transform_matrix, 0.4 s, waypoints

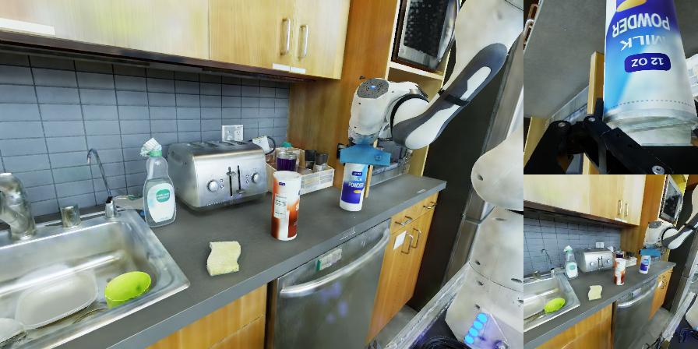R 448 -194 291, 38 -59 -71, 83 55 -1, 76. Camera -28 616 494, 75 -60 -28, -62 -79 4
matrix: -0.399 0.832 0.384 0.448 0.586 0.554 -0.592 -0.194 -0.705 -0.011 -0.709 0.291; gripper: 0.076

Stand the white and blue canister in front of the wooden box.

matrix: -0.401 0.828 0.392 0.449 0.589 0.561 -0.581 -0.192 -0.701 -0.002 -0.713 0.285; gripper: 0.035
